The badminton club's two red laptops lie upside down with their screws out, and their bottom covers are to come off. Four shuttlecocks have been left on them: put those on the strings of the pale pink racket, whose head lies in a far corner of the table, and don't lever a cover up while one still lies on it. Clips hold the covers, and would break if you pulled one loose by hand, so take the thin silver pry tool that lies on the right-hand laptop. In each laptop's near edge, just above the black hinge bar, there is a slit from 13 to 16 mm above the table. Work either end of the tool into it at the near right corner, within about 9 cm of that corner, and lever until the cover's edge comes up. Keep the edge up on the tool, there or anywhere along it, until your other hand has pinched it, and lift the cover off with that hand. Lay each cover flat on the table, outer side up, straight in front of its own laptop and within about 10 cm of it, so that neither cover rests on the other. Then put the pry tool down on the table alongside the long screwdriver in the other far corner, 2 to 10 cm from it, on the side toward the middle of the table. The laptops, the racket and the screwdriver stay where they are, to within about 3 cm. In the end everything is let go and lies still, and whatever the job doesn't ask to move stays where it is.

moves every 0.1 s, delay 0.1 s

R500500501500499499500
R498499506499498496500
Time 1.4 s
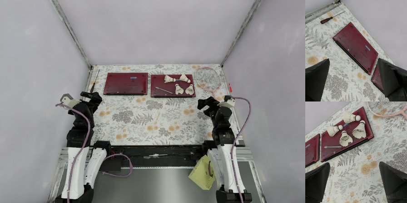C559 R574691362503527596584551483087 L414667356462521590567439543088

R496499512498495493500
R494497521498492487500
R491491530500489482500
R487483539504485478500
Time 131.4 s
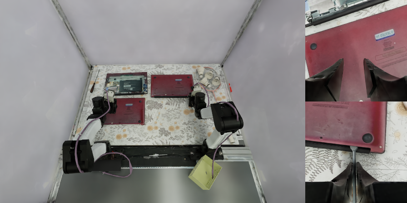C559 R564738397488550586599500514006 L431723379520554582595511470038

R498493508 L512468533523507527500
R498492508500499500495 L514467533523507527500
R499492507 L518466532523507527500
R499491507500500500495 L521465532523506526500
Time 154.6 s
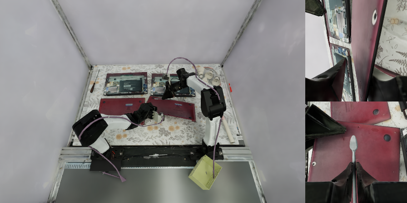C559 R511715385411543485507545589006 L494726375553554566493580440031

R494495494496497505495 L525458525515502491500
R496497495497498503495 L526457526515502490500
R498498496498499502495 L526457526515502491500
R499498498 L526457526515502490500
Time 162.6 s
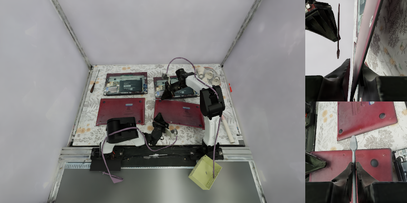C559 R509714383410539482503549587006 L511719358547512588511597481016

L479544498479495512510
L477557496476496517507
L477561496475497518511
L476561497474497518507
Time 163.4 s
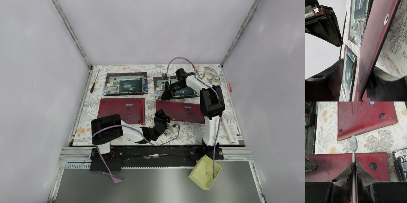C559 R509714383410539482503549587006 L513717359549527583514591462038

L472560492473496517509
L471560491473496517505
L470561489472496517500
L468562488472496517500
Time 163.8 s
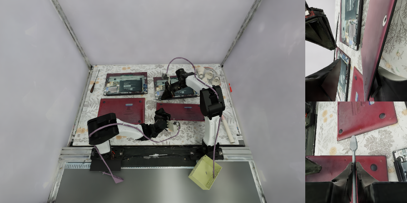C559 R509714383410539482503549587006 L514719360551537578512586451047

L466559488475495517500
L465558487479494517500
L465555487482493517500
L465553487484492517500
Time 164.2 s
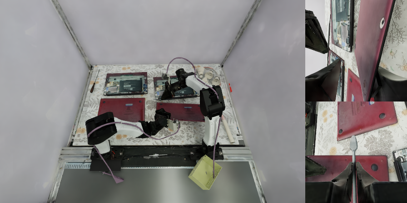C559 R509714383410539482503549587006 L515721360553545572509582443048

L465551489485492516500
L465550489485492516500
L466548489486493516500
L467545490487493515500
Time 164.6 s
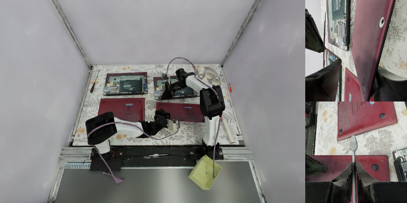C559 R509714383410539482503549587006 L514723359551548571510579440048

L470541491489494515500
L473536492491496514500
L477528492493497512500
L481520494495498510500
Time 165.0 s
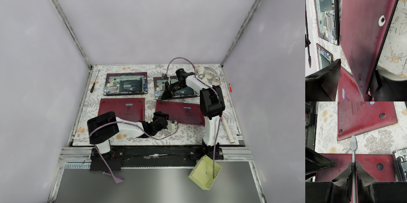C559 R509714383410539482503549587006 L509731358545556570508575435048

L487512496497499508500
L491507498499500506500
L493504499500500505500
L496502500500500503500
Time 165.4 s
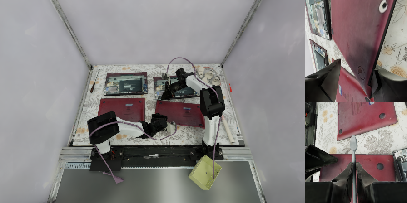C559 R509714383410539482503549587006 L506734357541560568505574432048

hold
hold
L501498501
L501498501
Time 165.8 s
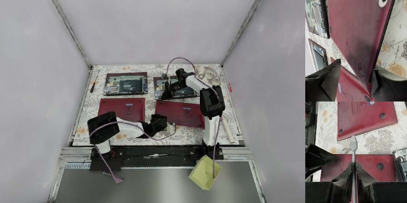C559 R509714383410539482503549587006 L506734357540561568503573432048

L501497501
L501497501
L501498501
L501498501
L501498501
L501498501
L500499498
L498500495
L496501491
L494502486
L493502483
L495500480500501497500
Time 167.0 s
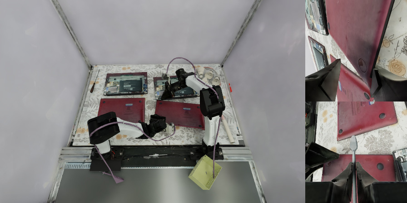C559 R509714383410539482503549587006 L502736355537562569501574433048

L497497480500501495500
L498495480500500494500
L499493481500500494500
L499493480500500494500
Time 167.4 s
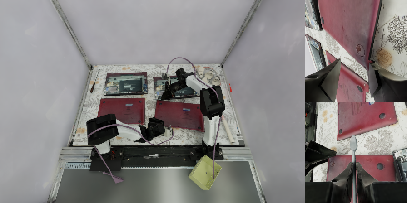C559 R509714383410539482503549587006 L500738350537562569500574433048

L497493480499500494500
L495494479499500495500
L493494478499500496500
L492495477499500497500
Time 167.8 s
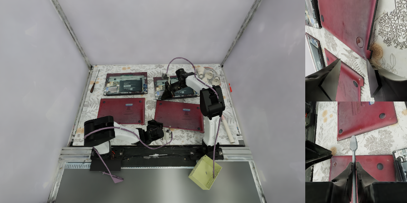C559 R509714383410539482503549587006 L499736346539560570502575434048

L490495476
L489494477
L489487480
L490480482
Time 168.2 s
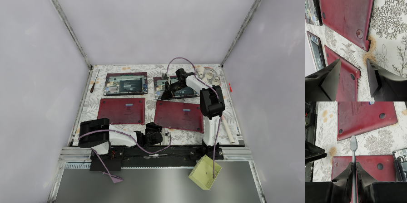C559 R509714383410539482503549587006 L497734341540559570502575434048

L491477485
L493475487
L498482490
L500489492
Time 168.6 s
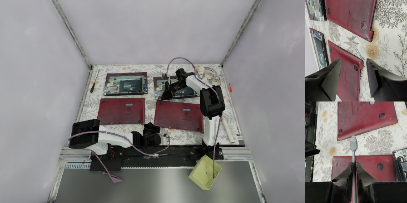C559 R509714383410539482503549587006 L495727338540559570503575434048

L500496493
L501497493
L503496493
L504496494498501498500
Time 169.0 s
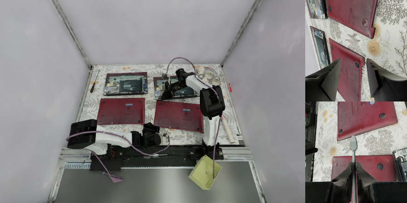C559 R509714383410539482503549587006 L493727338538561570502575434048

L504495496498500497500
L503497498
L502500499
hold
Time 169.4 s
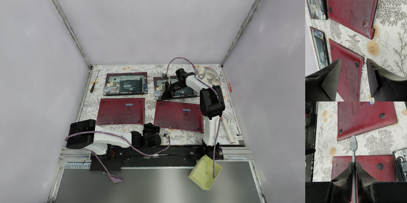C559 R509714383410539482503549587006 L494726337539560570504574433048

L501502499
L501502499
L501502499
hold
L501497509502502500482
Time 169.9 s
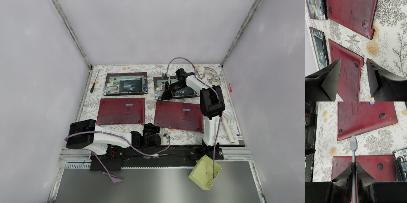C559 R509714383410539482503549587006 L494726337540560569504574433048

L501493520504503499482
L501487533507505498487
L500483543509506497500
L500486536508506498500
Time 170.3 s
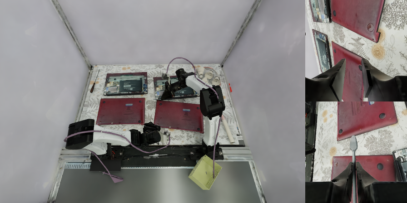C559 R509714383410539482503549587006 L495724342542558570504575434030

L503485536509508498500
L505485537509510498500
L503488533508509498500
L503485536509509498500
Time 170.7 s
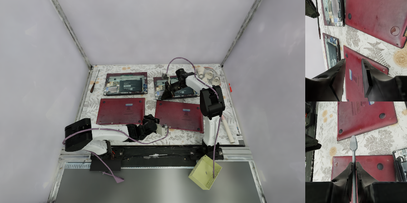C559 R509714383410539482503549587006 L495720355546553571503580440030

L506483536510510497500
L504485531509509497500
L504485536510508497500
L506487535509509498500
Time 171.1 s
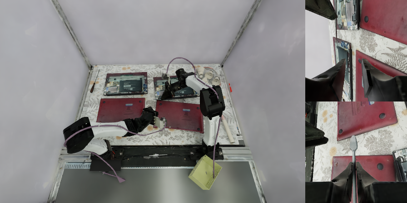C559 R509714383410539482503549587006 L495714364552546572503584445030

L506491530508508499500
L509493530507507499500
L515491526507507498500
L515490524506506497500
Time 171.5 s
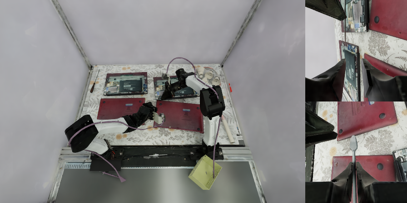C559 R509714383410539482503549587006 L496715372555544571499585448030

L513493522506504497500
L512495518505503497500
L513497517504502497500
L509496515504501498500
